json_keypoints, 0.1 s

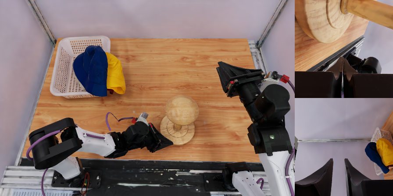R 273 -214 401, 96 26 0, 0 0 -100, 20. L 142 -66 67, 37 -78 -50, 26 -43 86, 0. Camera -161 -6 962, 50 3 -87, 3 -100 -2
{"right": {"points": [157.0, -245.8, 401.1, 272.8, -214.1, 420.8, 272.7, -214.1, 380.9]}, "left": {"points": [97.4, 27.5, 127.4, 144.5, -70.6, 75.8, 139.3, -61.9, 58.6]}}

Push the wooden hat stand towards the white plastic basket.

{"right": {"points": [157.1, -245.7, 401.2, 272.9, -214.2, 420.7, 272.8, -214.0, 381.1]}, "left": {"points": [99.8, 0.7, 124.2, 150.0, -101.2, 84.2, 145.3, -94.3, 65.8]}}
